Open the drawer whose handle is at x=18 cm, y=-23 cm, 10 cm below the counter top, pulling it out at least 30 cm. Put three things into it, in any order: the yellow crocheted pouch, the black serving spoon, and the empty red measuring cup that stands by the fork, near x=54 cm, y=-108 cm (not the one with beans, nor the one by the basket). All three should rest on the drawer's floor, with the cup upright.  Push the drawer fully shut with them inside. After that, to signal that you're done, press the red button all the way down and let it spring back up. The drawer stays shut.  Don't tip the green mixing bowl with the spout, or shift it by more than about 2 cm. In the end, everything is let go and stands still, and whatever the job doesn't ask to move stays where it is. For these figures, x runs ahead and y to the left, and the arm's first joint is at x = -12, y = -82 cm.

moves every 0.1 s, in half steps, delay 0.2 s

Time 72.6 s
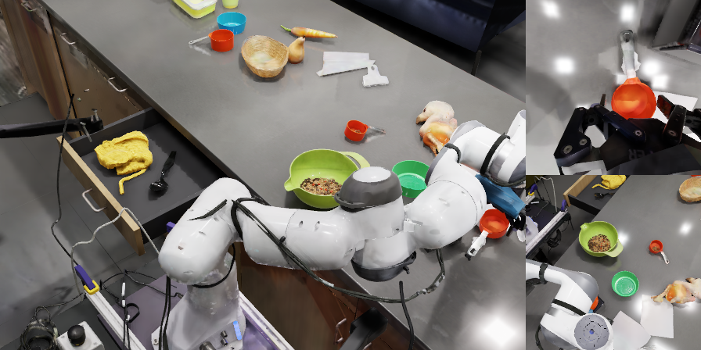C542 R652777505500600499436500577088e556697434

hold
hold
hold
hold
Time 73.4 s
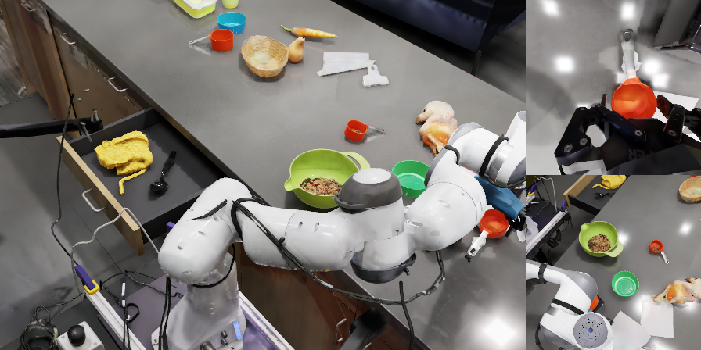C542 R652777505500600500436500577076e556697434

R500498500500500500460
R500498500500500500460
R501458502500500500460
R501416502
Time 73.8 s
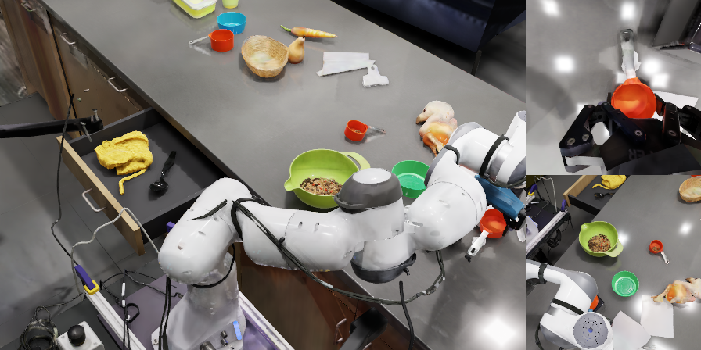C542 R652777505500600500436500577071e556696434

R506372501
R503342495
R484334500494500505490
R465338511495498507490
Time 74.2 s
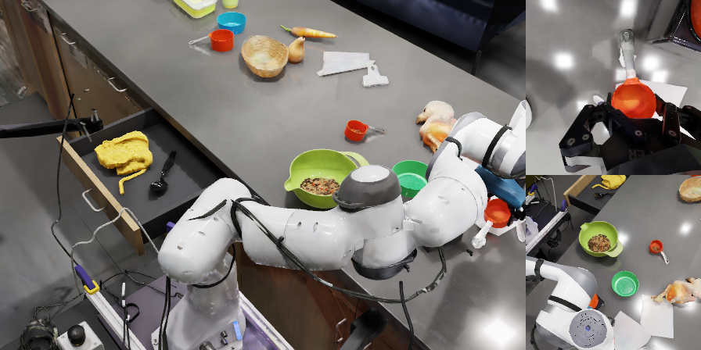C542 R654767507502600502437500577071e555694434

R437388521494496508490
R418434527494496508490
R404474525495498507490
R394498523495498507490
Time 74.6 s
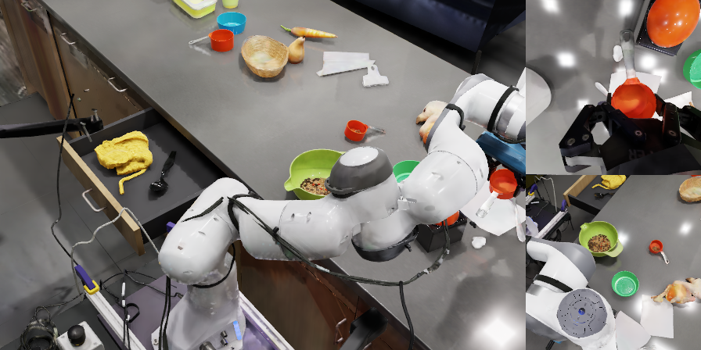C542 R649743511503600502436500577071e553684435

R389504517495498507490
R391504516
R392502517
R394500520
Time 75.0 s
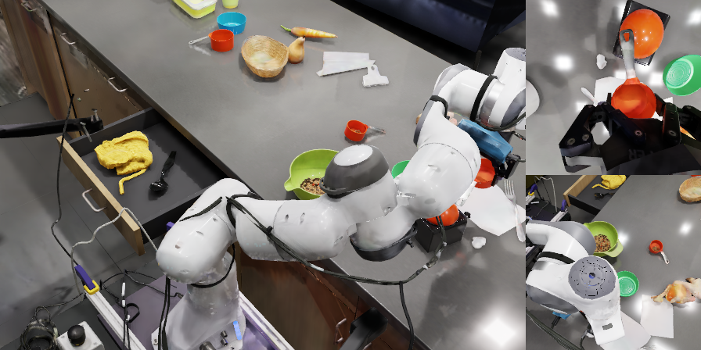C542 R635744516500600501436499577071e550680431

R396500522
R396498522
R396498522
R399498522
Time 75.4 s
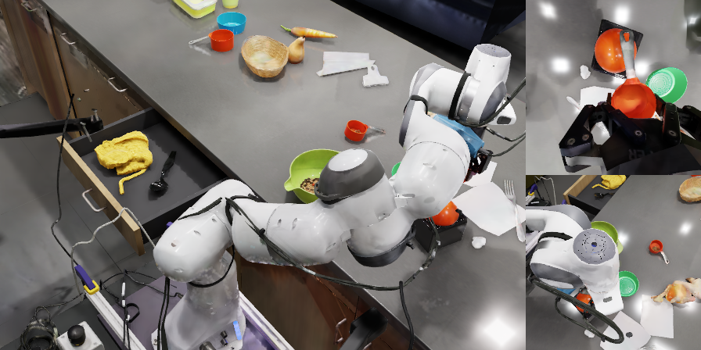C542 R621744522500600501435499576071e548678426

R400500521
R400500521
R403500521497500500490
R403498521
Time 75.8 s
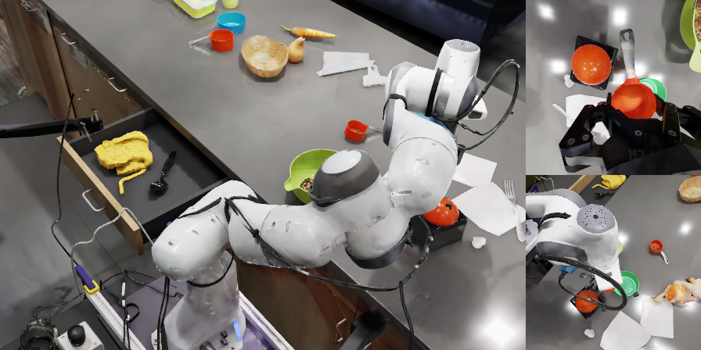C542 R608744526500600501435499576071e546676424

R404498522
R404498522
R406498521
R406498521
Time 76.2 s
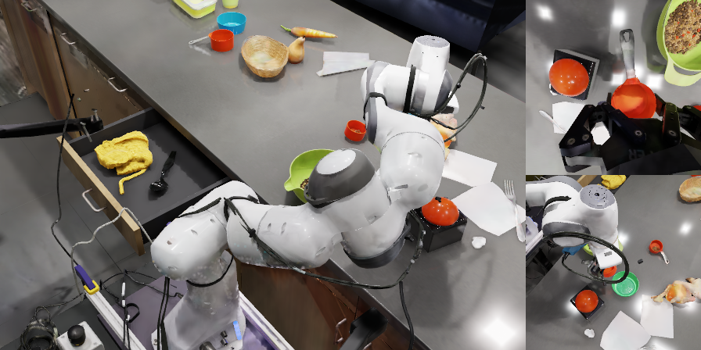C542 R592745532500600500435500576071e544673422

R407496523500500500490
R407496523
R410496523
R410498523
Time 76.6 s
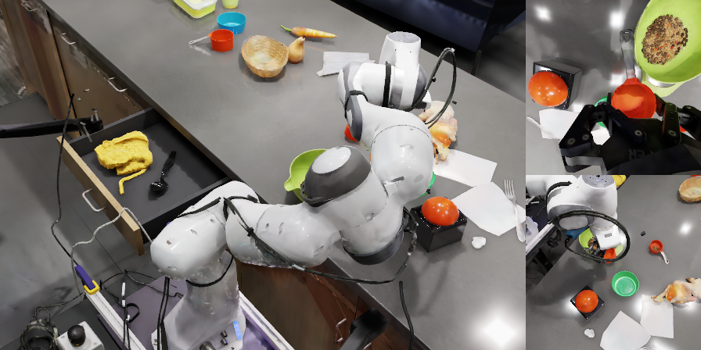C542 R580745537500600501434500575071e543672422

R429498518
R429498520
R425496523
R416496531
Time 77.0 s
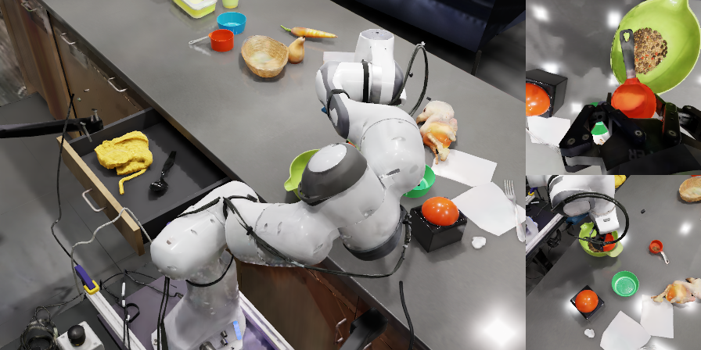C542 R567745541500600501434499575071e542670423

R431496526
R428496529
R426496530
R418494532496500501490
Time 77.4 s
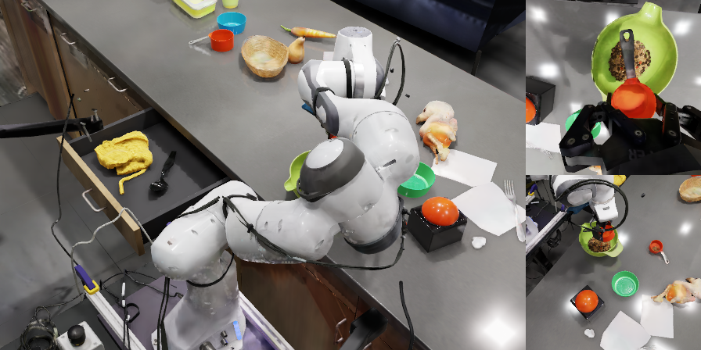C542 R554746545500600501434499575071e542668426

R431494526
R429496528
R426498530
R418498532
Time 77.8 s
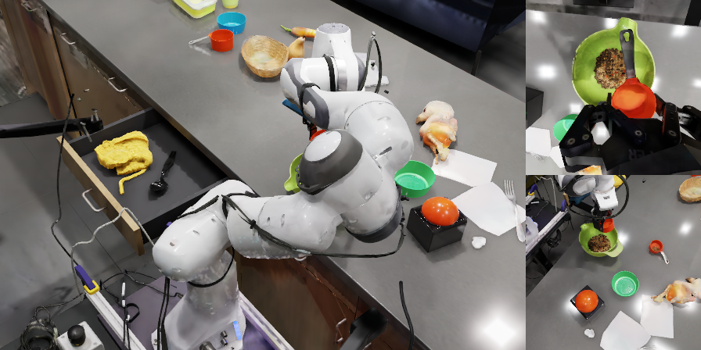C542 R543746549500600501433500575071e542667429

R432498528
R429500528
R428502529
R419506531
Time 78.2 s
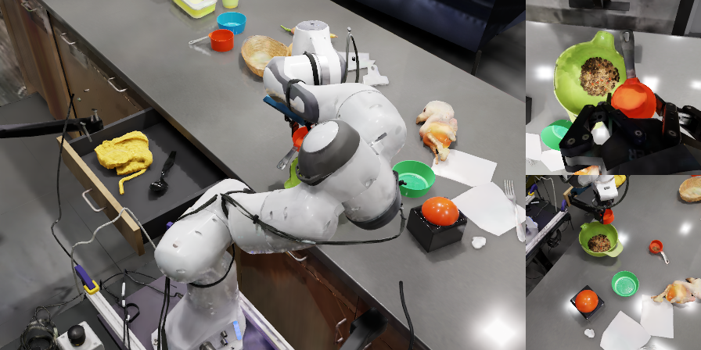C542 R532747553500600500433500574071e542665434

R431504526
R428508526497500500490
R426512527
R421516530
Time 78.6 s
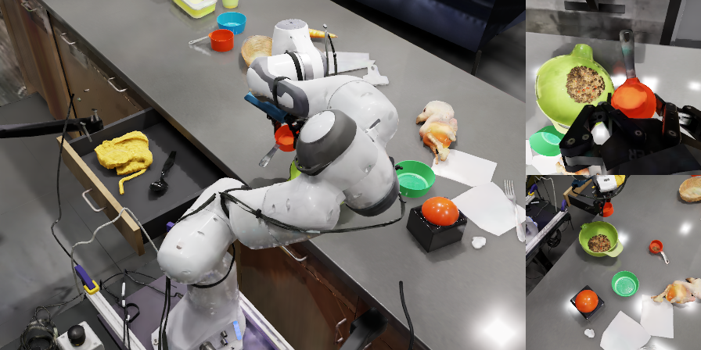C542 R519748558500600501433500574071e542663441

R435516525
R432520525
R429522528
R422526528
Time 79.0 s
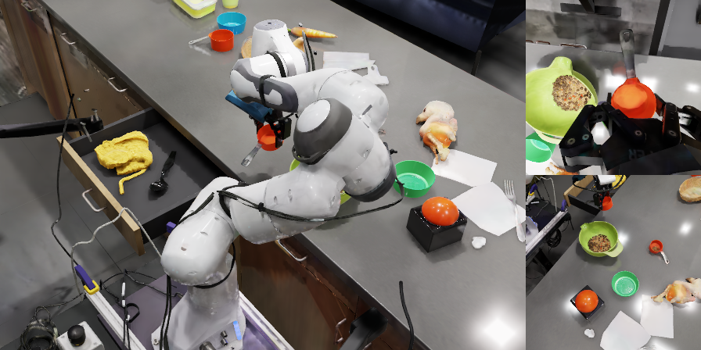C542 R507751561501600501432500574071e541661448

R435520525
R432522525
R431524526
R424528527
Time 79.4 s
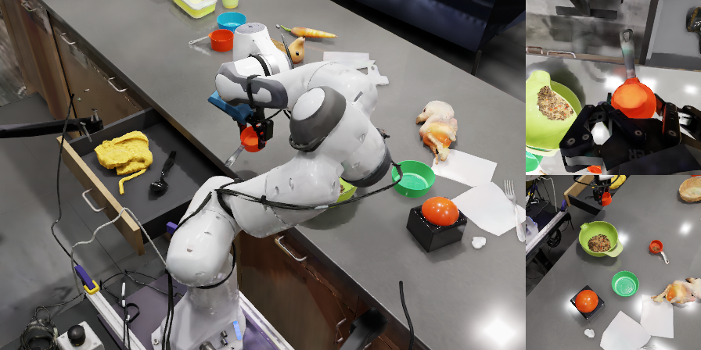C542 R496754563500600500432500574071e539660454

R437524524
R435526525
R433526529499502498490
R428528532
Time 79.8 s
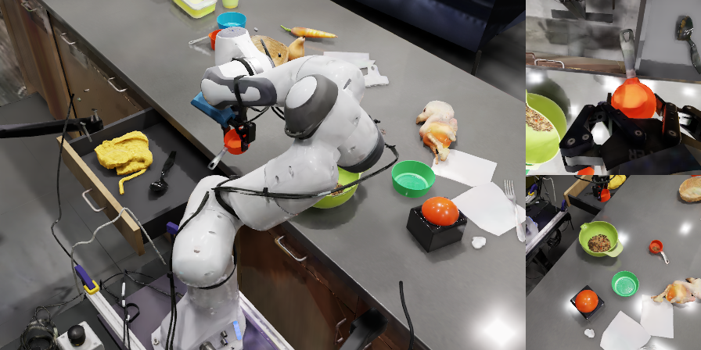C542 R485758566500600500432500574071e537659463

R440520531
R440520534
R438520538
R430524540
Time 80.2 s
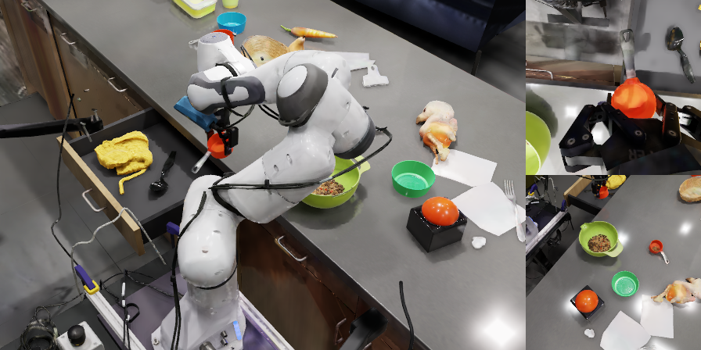C542 R473763567499600499432500573071e534659471

R443520537
R441524539
R441528541502500496490
R435536544
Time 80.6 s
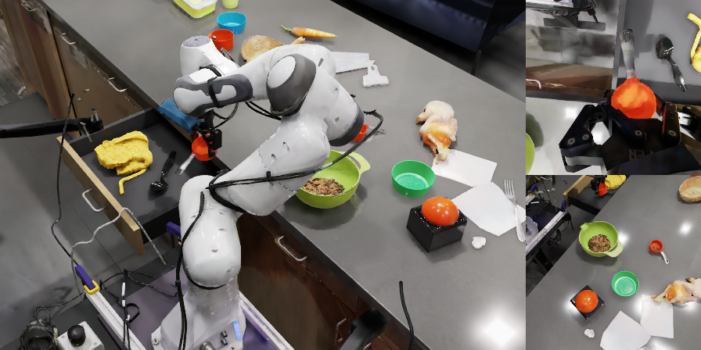C542 R462767570498600499432500573071e529659480

R447530539
R457544536
R467560533
R472576531
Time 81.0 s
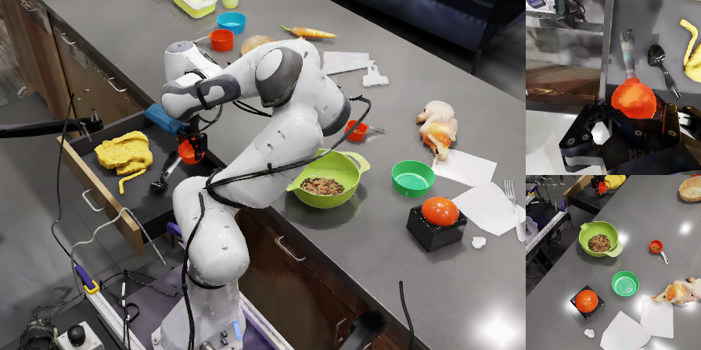C542 R451774573500600499431501573071e524661490

R475566526
R481572524
R488578523
R494588521
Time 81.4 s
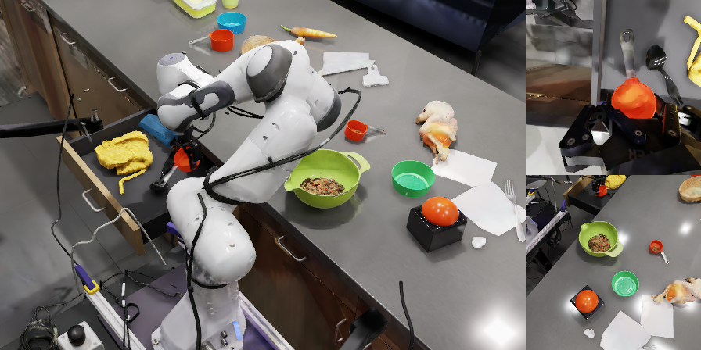C542 R448784574501600499432501573071e521665497

R495578519
R493572519
R493562519
R494556521
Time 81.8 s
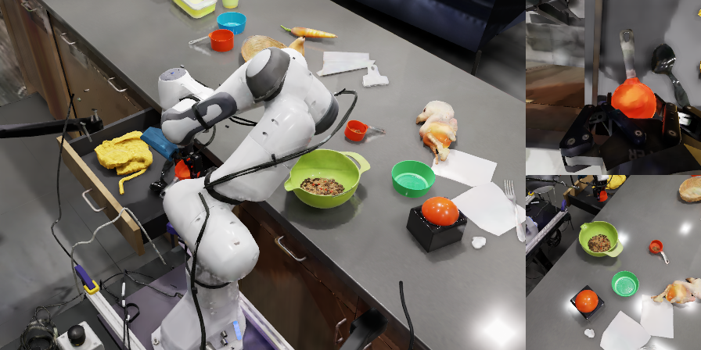C542 R448794574501600499432501573071e520669502

R495548519
R495542519
R495534519
R495530519
